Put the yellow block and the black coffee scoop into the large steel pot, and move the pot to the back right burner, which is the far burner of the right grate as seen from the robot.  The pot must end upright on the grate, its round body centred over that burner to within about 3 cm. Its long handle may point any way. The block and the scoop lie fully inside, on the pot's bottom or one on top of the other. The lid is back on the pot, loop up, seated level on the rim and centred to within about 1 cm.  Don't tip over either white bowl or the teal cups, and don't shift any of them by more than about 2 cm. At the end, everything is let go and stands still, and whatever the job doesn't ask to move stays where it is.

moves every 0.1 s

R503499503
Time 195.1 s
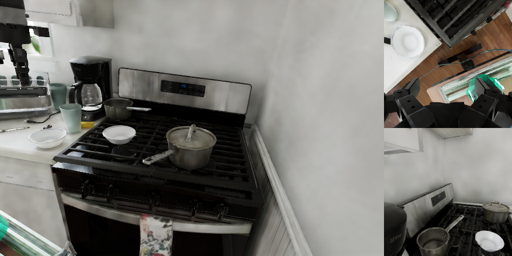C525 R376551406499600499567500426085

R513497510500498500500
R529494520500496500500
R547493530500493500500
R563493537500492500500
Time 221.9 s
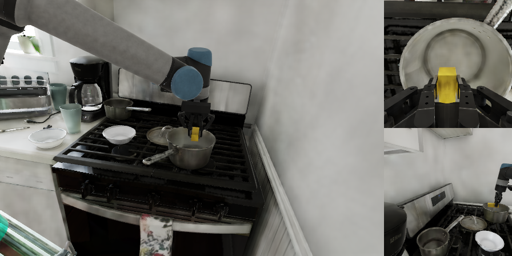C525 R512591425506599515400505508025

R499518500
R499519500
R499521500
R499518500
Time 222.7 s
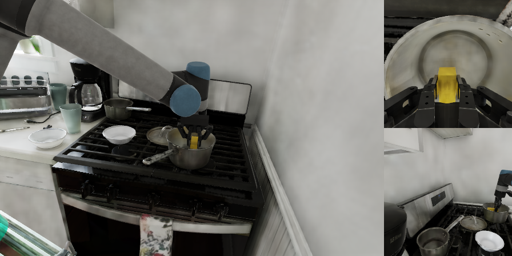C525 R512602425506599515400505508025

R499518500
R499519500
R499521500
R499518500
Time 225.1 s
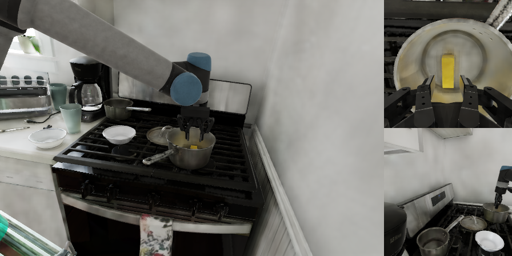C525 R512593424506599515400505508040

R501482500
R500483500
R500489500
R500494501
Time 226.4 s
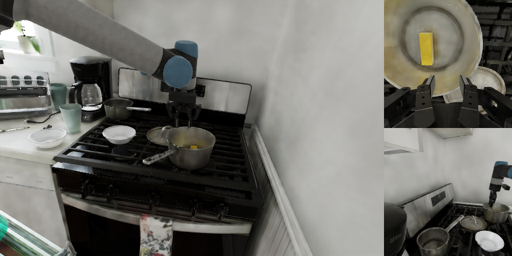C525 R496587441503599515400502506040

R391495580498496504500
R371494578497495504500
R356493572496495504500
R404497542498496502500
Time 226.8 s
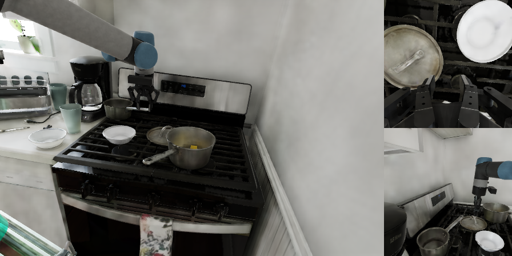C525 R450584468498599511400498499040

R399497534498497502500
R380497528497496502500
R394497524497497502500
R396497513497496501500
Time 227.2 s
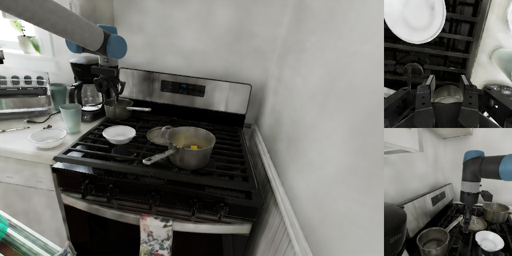C525 R413582478495600509400496495040

R386497505496496501500
R400497504497496501500
R409498495497497501500
R406498488497497500500
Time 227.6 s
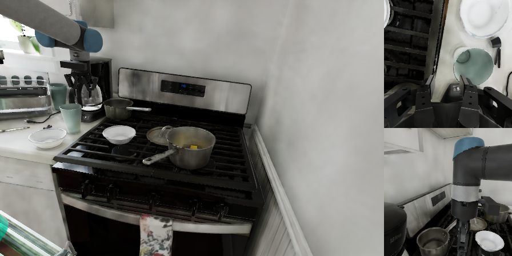C525 R377581478494600505401494491040

R382497480496496500500
R406498477497497499500
R431499479498497499500
R459500485
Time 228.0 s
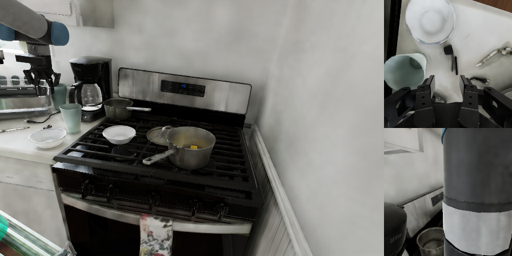C525 R344579471495600502401495487040

R483501493
R496502497
R500503498
R500503498
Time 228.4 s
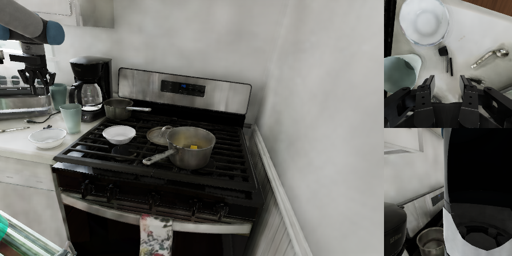C525 R341579470495600501401495487040

R500502499
hold
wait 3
R499511502
R498536506
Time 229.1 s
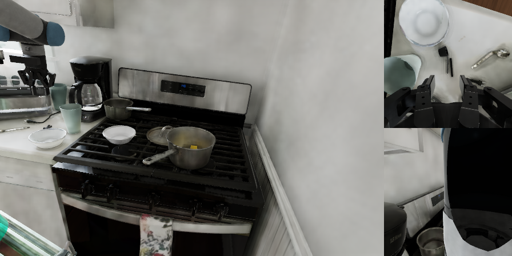C525 R341582471495600501401495487040

R496566508
R495585506
R495582502
R496558499
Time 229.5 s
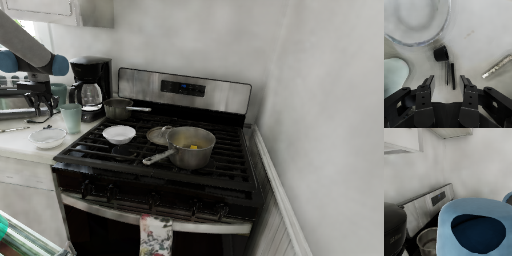C525 R339609472495600501401495487040

R498527498
R499507499
hold
hold
hold
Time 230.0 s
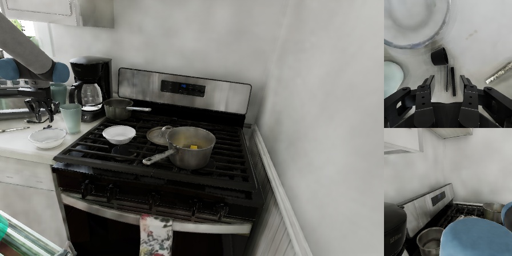C525 R339613472495600501401495487040

R499506500499500500486
R499511500499499500486
R499515501500499500487
R499515501
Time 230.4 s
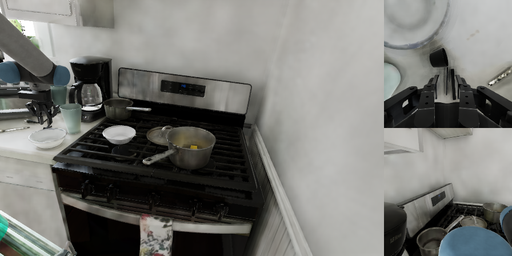C525 R339617472495600501401495486026

R498517501
R498517500
R499511500
R500507500
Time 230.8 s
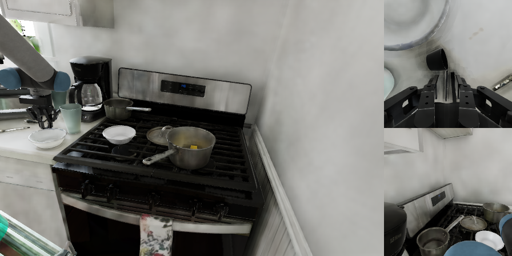C525 R338622472495600501401495486026

R500505500
R499506500
R499504500
R500503500
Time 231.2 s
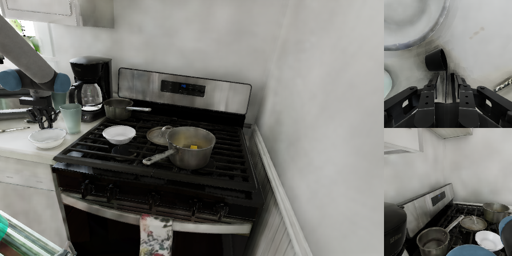C525 R338623473495600501401495486026

hold
hold
hold
R500501500500500500474
R500500500500500500474
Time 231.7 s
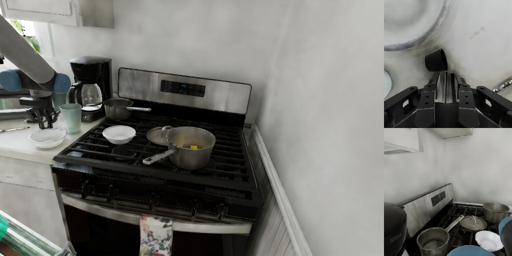C525 R338623473495600501401495486018

R500500500500500500475
R500500500500500500490
hold
hold
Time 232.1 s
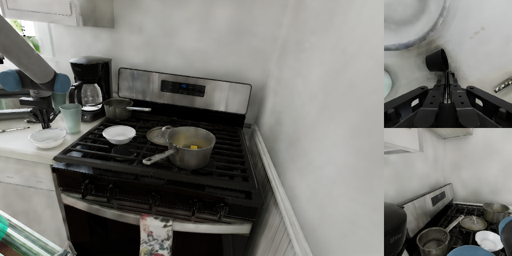C525 R338623473495600501401495486003

R501494499
R501488499
R501483499
R501484500
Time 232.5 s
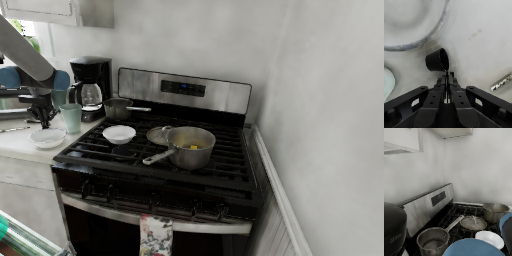C525 R338620472495600501401495486003

R502483501
R502482501
R502480502
R502481501
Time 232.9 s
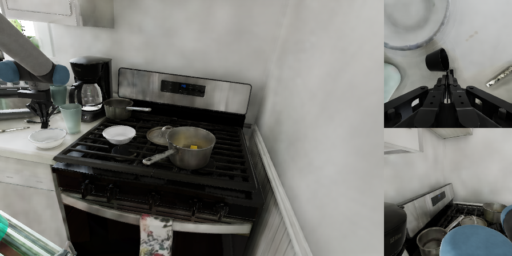C525 R339615472495600500401495486003

R502487502
R501493501
R501496502
R501497502
R501497502
R501497501
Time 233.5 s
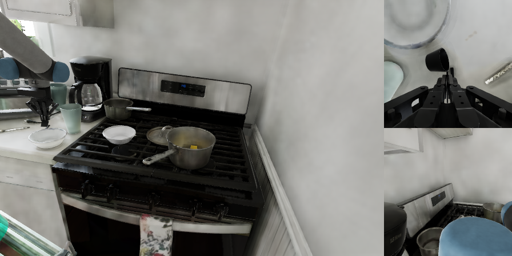C525 R339613472495600501401495486003

R500497501
R500498501
hold
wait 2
R512483496
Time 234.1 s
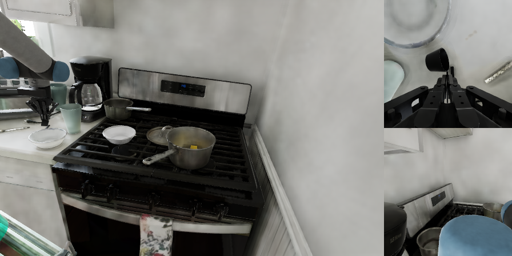C525 R339612472495600501401495486003

R538446485499501501497
R559415471
R553421469500502501497
R527458481
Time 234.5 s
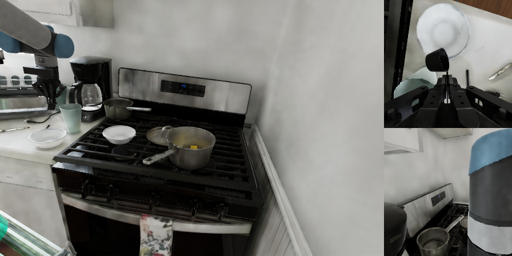C525 R356587464494600501401494487003

R507490494
R500502499
R499502499
R499502499
R499502499
hold
R507501502
R527500508499501500497
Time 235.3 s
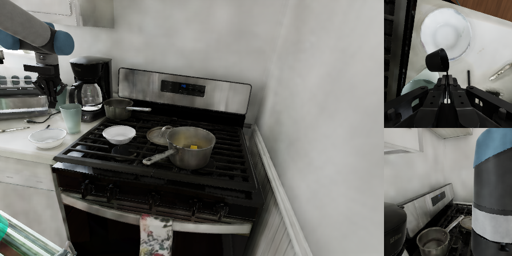C525 R359586463494600501401494488003

R556498514499503501497
R587497517499504502497
R614497514499505503497
R636497506499506503497
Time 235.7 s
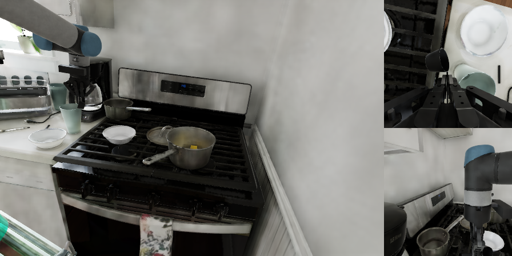C525 R392585468491600500401491493003

R652498493499508503497
R600499491500505502497
R603499480500505503497
R617499466501505504497
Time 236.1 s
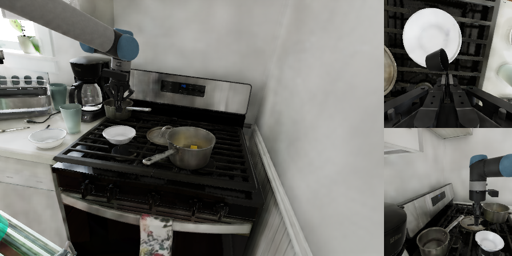C525 R434584464488599500401488500003

R604499469501505503497
R596500459501505502497
R599500448501505502497
R625501426502507503497
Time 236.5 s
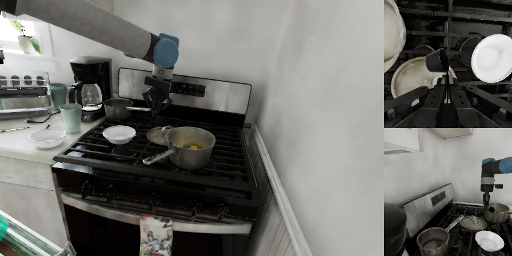C525 R475584446485599503401484507003

R600502430503505503497
R574501441502504502497
R544501462501502501497
R519500483
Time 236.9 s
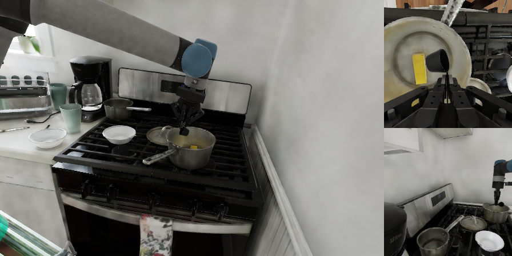C525 R500585427483598506402482511003

R505500496
hold
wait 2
R501505500
R500510500
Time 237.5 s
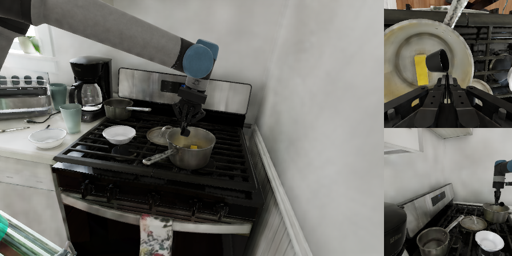C525 R500585427483598506402482511003

R500515500
R500517500
R500518500
R500516499
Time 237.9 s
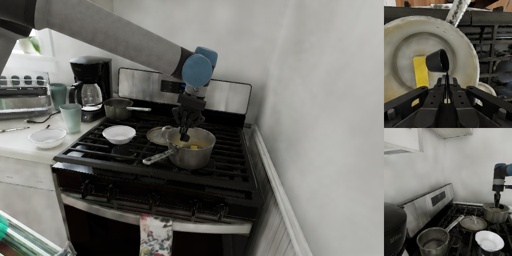C525 R500591427483598506402482511003

R500516499
R500517500
R499518500
R499516500
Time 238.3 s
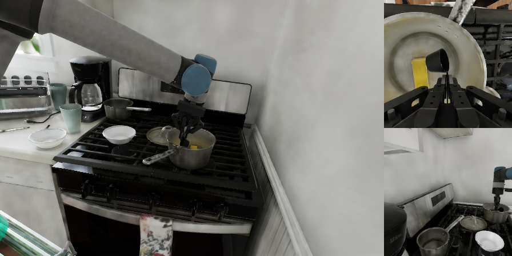C525 R500596427483598506402482511003

R499516500
R500517500
R499518500
R499516500
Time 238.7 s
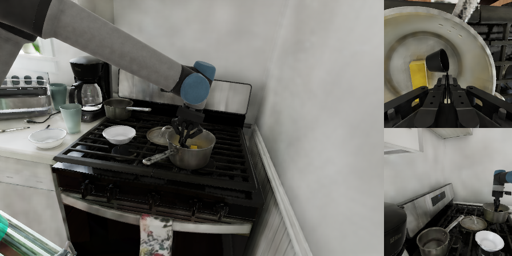C525 R500602427483598506402482511003

R499516500
R499517500
R499518500
R499516500
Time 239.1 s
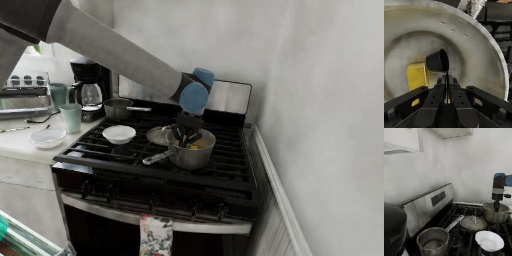C525 R500607427483598506402482511003

R499513500
R499511500
R499507500
R499504500
